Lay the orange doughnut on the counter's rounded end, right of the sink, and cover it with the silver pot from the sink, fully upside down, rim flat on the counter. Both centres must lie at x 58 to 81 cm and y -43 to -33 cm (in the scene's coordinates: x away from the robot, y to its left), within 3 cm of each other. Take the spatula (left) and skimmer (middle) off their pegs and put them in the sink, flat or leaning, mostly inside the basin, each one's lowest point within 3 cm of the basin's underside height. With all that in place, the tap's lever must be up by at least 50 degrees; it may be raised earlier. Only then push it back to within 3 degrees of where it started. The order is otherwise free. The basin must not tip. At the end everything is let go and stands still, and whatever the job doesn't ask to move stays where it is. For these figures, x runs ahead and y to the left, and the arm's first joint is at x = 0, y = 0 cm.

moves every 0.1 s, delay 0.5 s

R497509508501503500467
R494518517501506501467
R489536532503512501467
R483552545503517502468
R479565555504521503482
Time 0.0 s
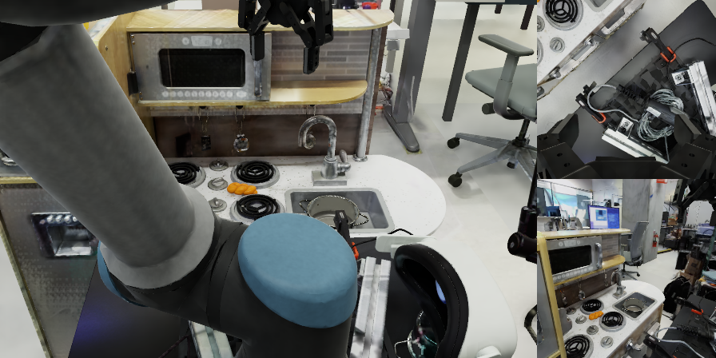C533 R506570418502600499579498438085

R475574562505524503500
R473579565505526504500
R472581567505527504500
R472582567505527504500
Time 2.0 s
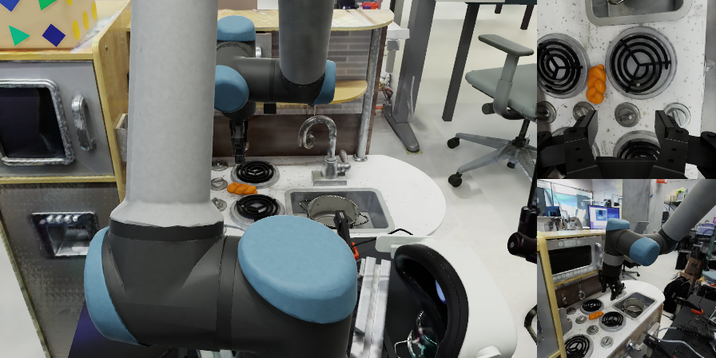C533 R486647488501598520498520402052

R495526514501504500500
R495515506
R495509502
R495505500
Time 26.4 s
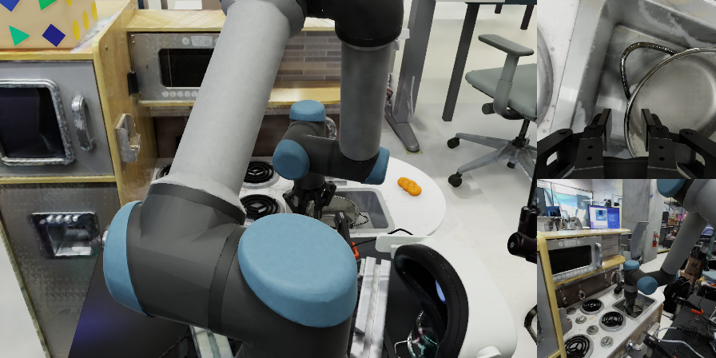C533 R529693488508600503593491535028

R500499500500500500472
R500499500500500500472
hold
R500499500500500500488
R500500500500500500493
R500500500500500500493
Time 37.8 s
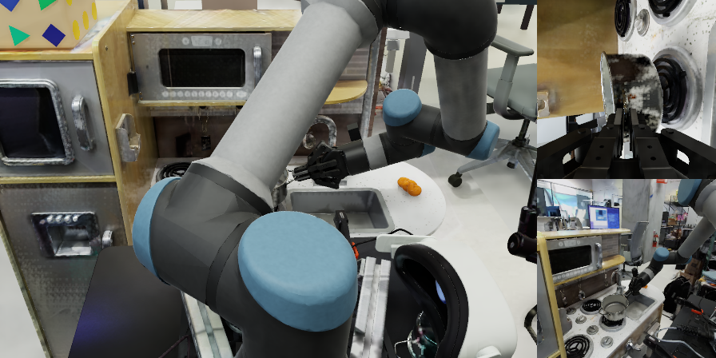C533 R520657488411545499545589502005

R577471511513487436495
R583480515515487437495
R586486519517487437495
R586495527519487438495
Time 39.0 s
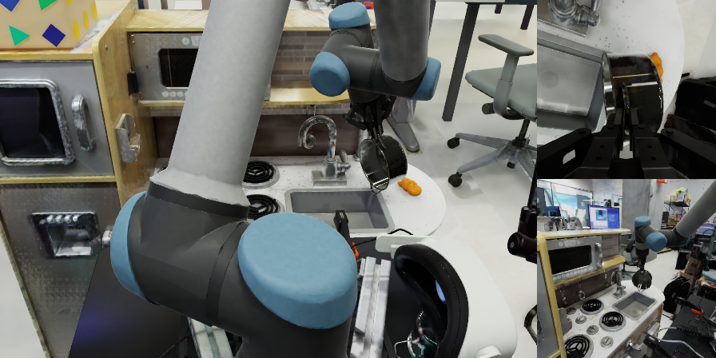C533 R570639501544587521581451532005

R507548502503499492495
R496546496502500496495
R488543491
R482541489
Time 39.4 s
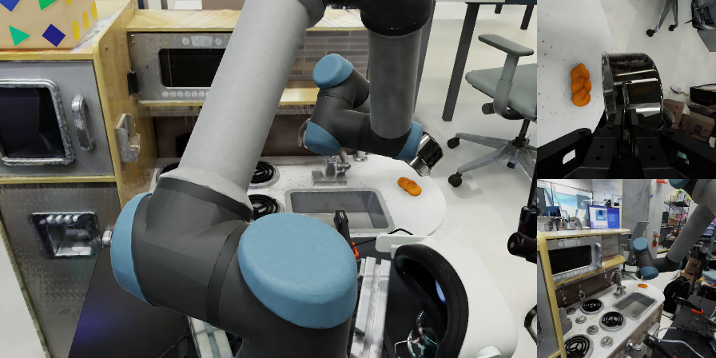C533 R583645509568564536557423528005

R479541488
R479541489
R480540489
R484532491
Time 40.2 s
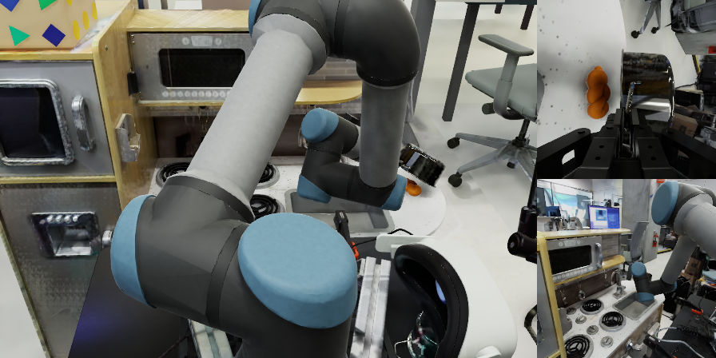C533 R582665508574554540548416525006

R496505499
R497504499
R498503499
R499502499
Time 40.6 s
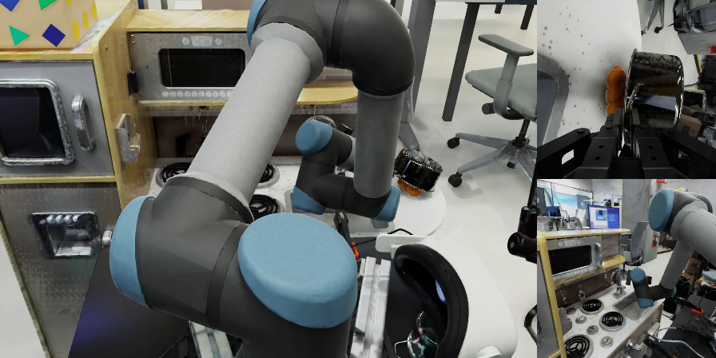C533 R580670507574554539548416525007

hold
hold
hold
hold
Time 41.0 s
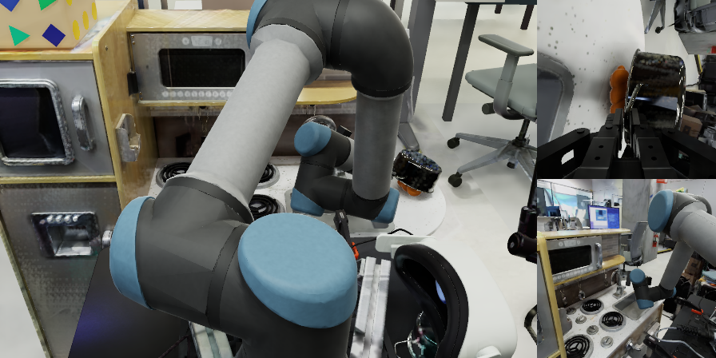C533 R579671507574555539548416526007

R498508499500500500514
R496517498500500500508
R495524497500500500508
R494529497500500500508
R494527497
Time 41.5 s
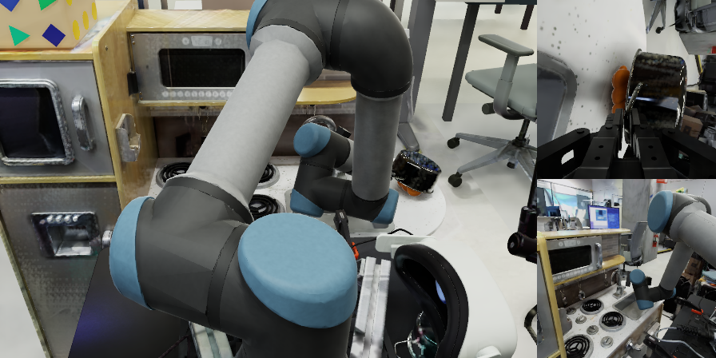C533 R579671507574555539548416526007

R494524498
R488516495
R483510492
R478499491500501504500
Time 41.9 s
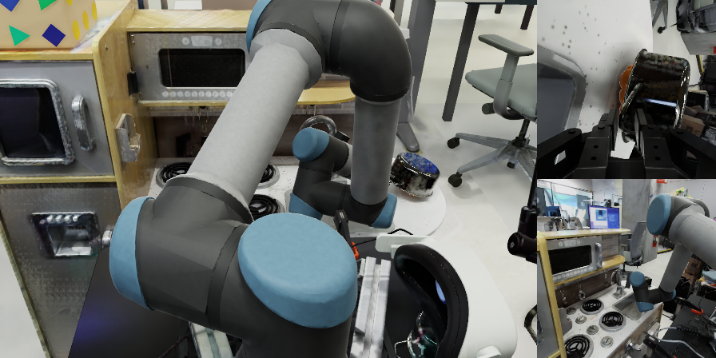C533 R578676506574555539548416526015

R476492490500502509500
R477483493500502514500
R479476496500503518500
R485478498500503514500
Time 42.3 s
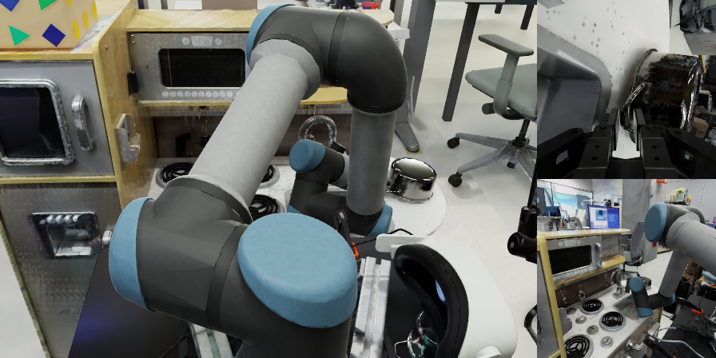C533 R576681505574555539548417526015

R490482500500502510500
R496487500501502506500
R500491501501501503500
R501493501
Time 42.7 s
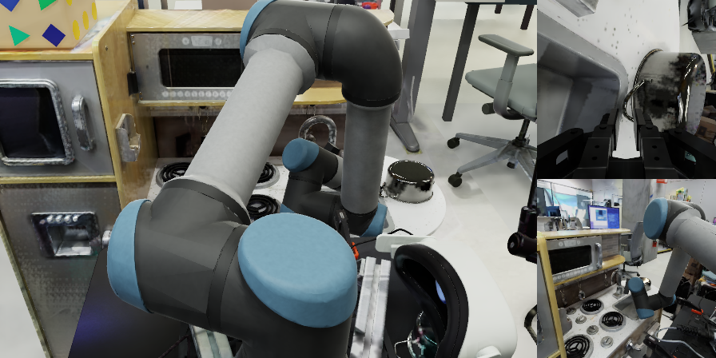C533 R570681502569561538555421526015

R503494501
R503494501
R504496501
R504497500
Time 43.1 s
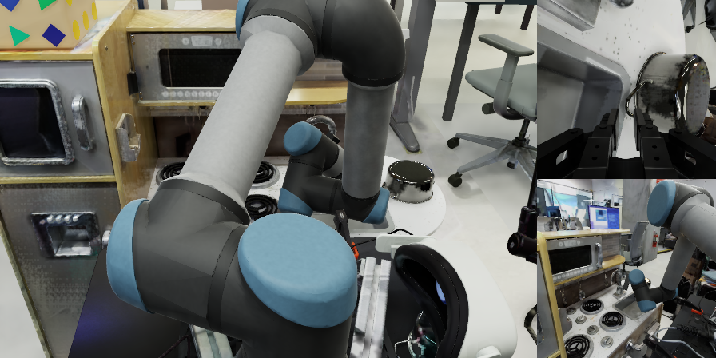C533 R567678502565567537562426526015

R503499500
R503500499
R503501499
R502501499
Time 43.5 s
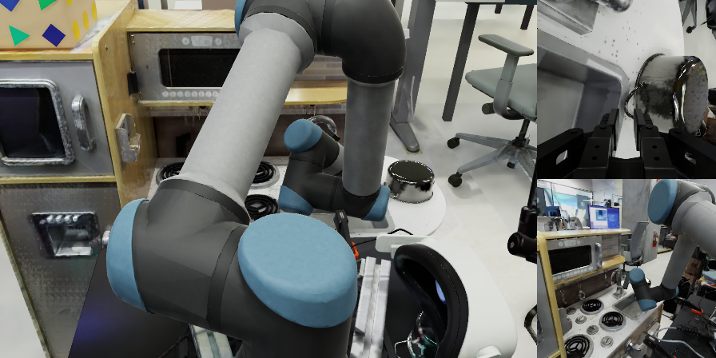C533 R566677502564567537563426525015

hold
hold
hold
hold
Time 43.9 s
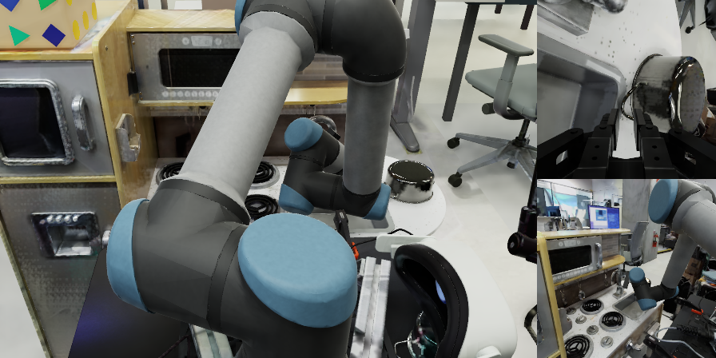C533 R567676502564567537563426525015

hold
R494495501501502507528
R488489501501505514528
R476477502503509526528
R465466502504513536527
R449459502505514540513
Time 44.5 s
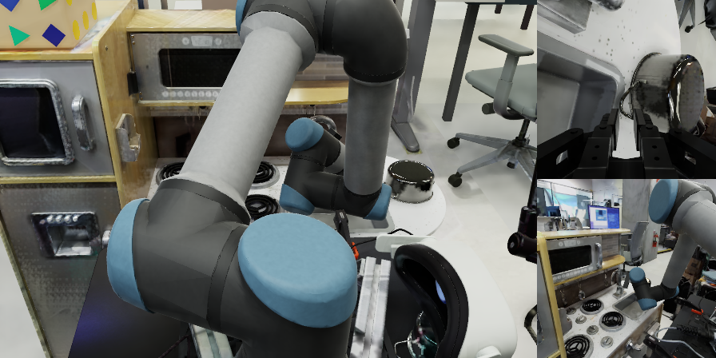C533 R567676502564567537563426524015

R436455501506514540500
R421455499507512536500
R410456498508510532500
R400459499510507528500
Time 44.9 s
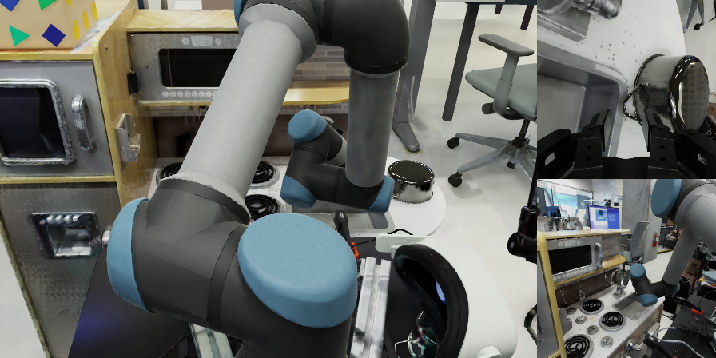C533 R564673503556575536574435520042

R393462501511504524500
R388468503514501521500
R385473505517499518500
R384478507520497516500
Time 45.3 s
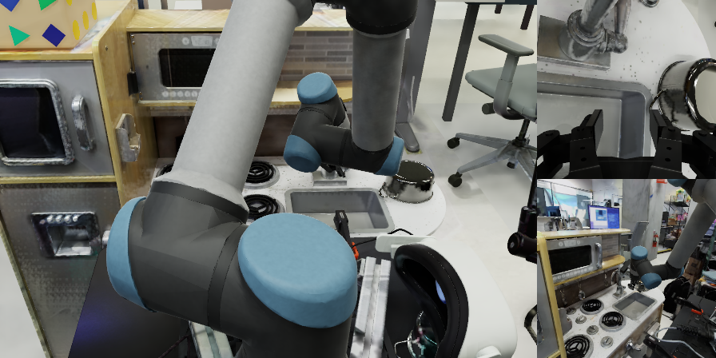C533 R550663503534587535592461507043

R383482508522496514500
R384485514527494512500
R385488519530494511500
R389491528537494510500
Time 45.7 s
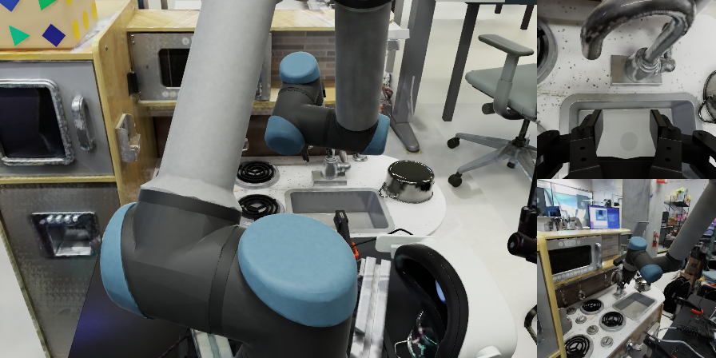C533 R529655504520588542597478500043

R393493535542494509500
R398494545549494508500
R402495551554494507500
R416497550548495506500
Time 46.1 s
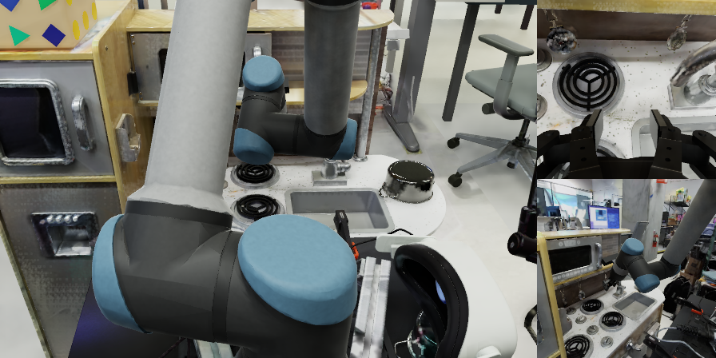C533 R500650508508579561599490499043

R430500546540496505500
R449503542528497504500
R463506540518497503500
R474507537510498502500
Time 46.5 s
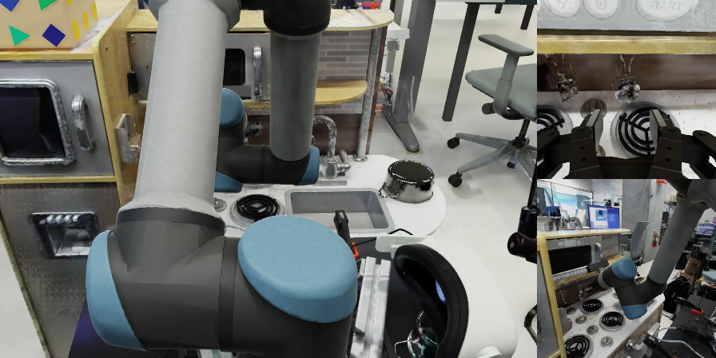C533 R477648519502551586600496501043

R481508536505498501500
R485506526
R487505516
R488504508
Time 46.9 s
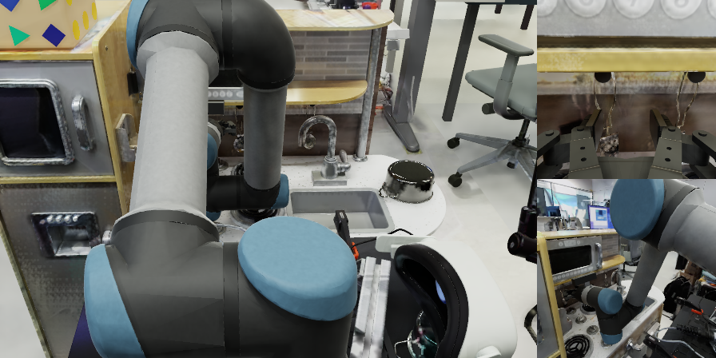C533 R464648532499522598600499502043

R489504502
R489503500
R489503498
R490503498
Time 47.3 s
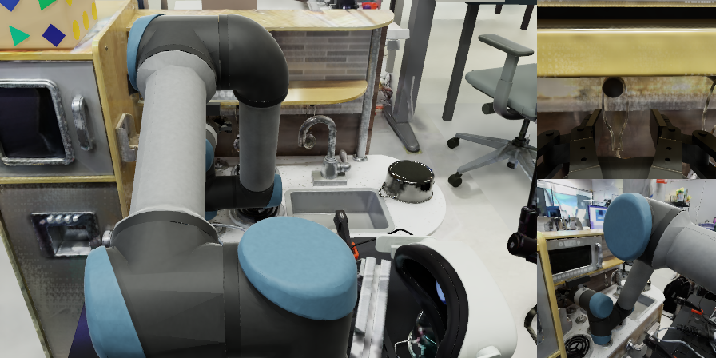C533 R462649540498517599600499502043

R492502498
R495501499
R498501499
hold
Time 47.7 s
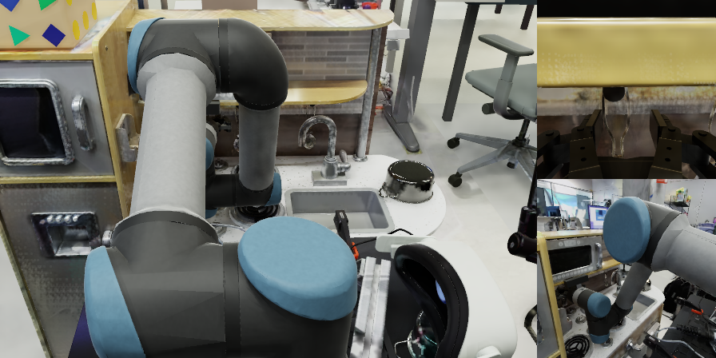C533 R462649541498517599600499502043

hold
R502499500
R502499500
R502499500
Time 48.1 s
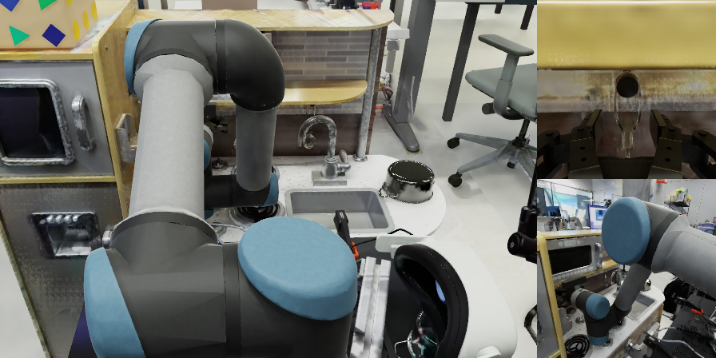C533 R459650541496518598600499504043

R502499500
R502499500
R502499500
R502499500
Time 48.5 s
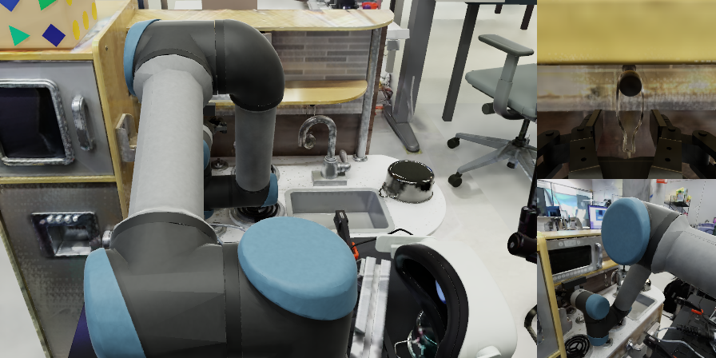C533 R459650541496518598600499504043

R502499501
R502499501
R502499501
R502499501
R502499501
R502499501
R502499501500500500460
R502499501500500500460
R502499501500500500460
hold
R501499501500500500473
R500500500500500500477
R500500500500500500477
R500500500500500500477
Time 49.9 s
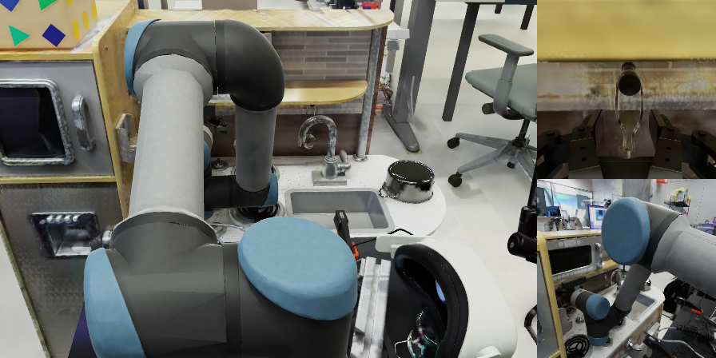C533 R459650541496518598600499504035

hold
hold
hold
hold
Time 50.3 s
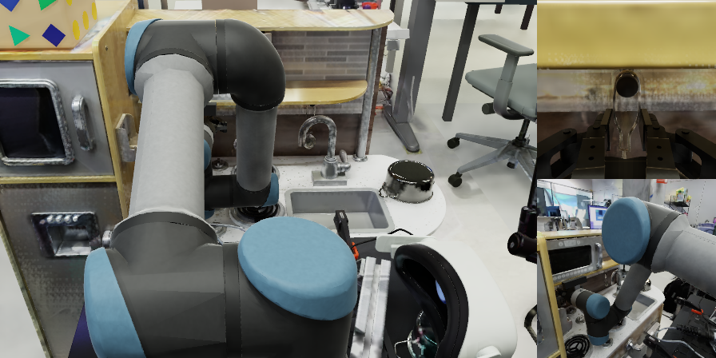C533 R459650541496518598600500504023

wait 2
R501492500
R502484500
R503483494
R503485489
R502491481
R502495475498500500490
R503501461492501500490
R503505450487501500490
R500500500500500500490
R500500500
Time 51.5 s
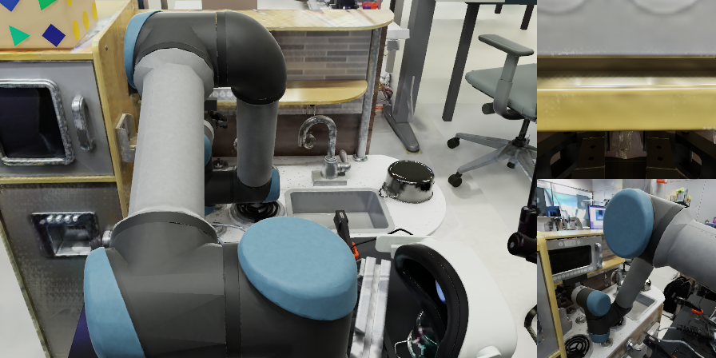C533 R460646540496518598600500504023

R498499510
R498500509
R499502505
R500503502
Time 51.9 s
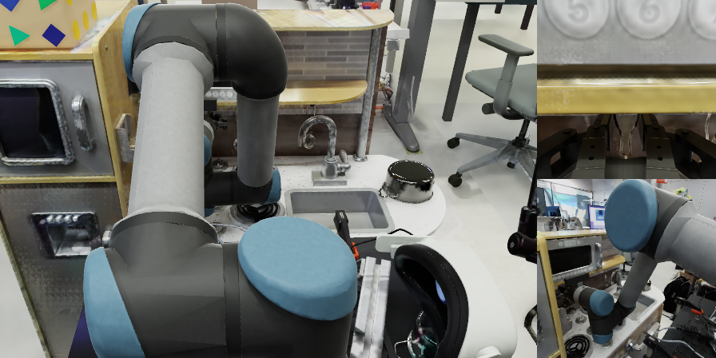C533 R460646534496521598600500504023

R500503501
R500504500
R500503500
R500502499
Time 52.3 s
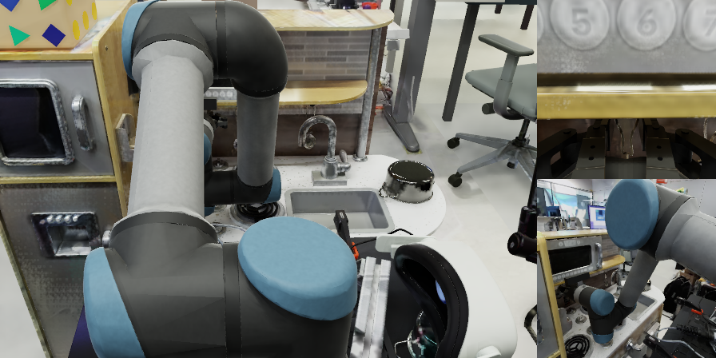C533 R460645536496519598600500504023

hold
hold
hold
hold
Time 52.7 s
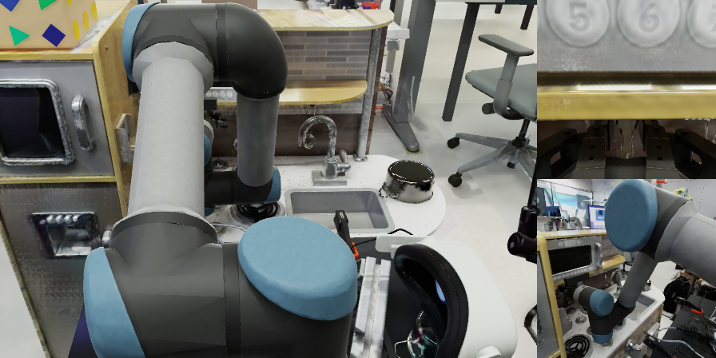C533 R460645537496518598600500504023

R500500493
R500500486498500500490
R501503471493500500490
R502504458487501500490
R514505447477504500490
R525506440467506501490
R540507435458510502490
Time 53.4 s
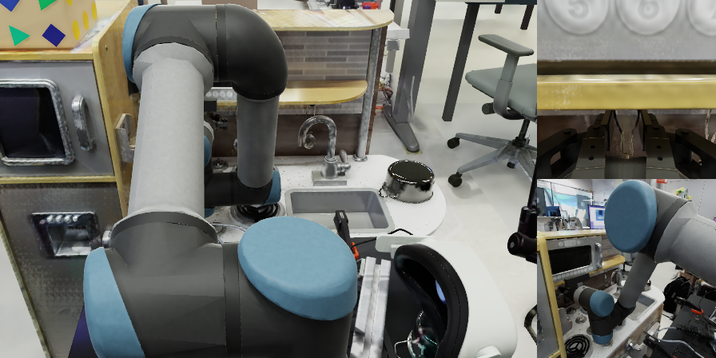C533 R460646536496519598600500504023

R554508432451513503490
R567511434449517505490
R575513436450521507490
R584518444454525509490
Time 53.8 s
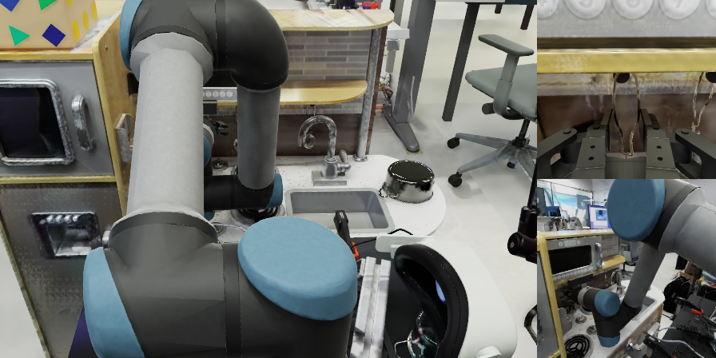C533 R462648526498532595600500502023

R589521451458528511490
R595524458462532513490
R598527464465534514490
R600529469468536514490
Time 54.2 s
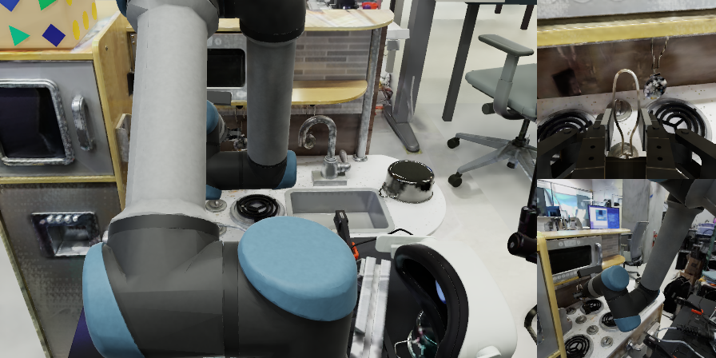C533 R473650512505563578600502492023

R600530474471536514490
R600533480475535513490
R599535485479534512490
R598541491484532510490
